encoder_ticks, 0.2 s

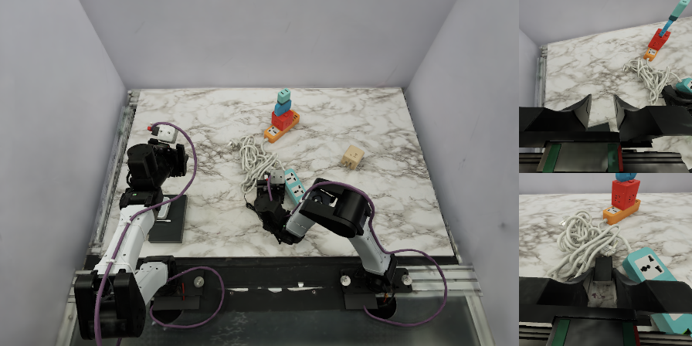R joints 61 125 45 63 60 16, 326 0 25, 99 1 -17, 0 -100 -2, 37. L joints 1 58 33 4 15 5, 339 276 183, 91 -22 -34, -24 -97 0, 45. Camera -168 41 960, 49 -1 -87, -1 -100 0
2745,3469,2557,2763,2725,2231,37,2060,2705,2427,2098,2215,2101,45

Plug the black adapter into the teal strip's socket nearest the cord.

2780,3399,2531,2686,2759,2257,0,2060,2705,2427,2098,2215,2101,45
